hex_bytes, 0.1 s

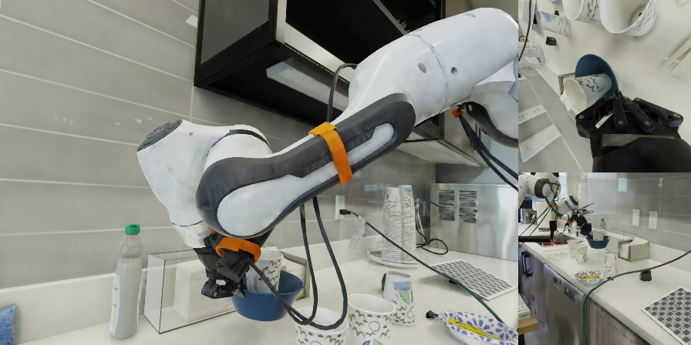R -23 197 532, 33 77 55, -44 64 -63, 4. Camera 316, 0 -7 100, 100 -6 0

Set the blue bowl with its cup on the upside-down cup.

7FC80580D7F58017FFFF5
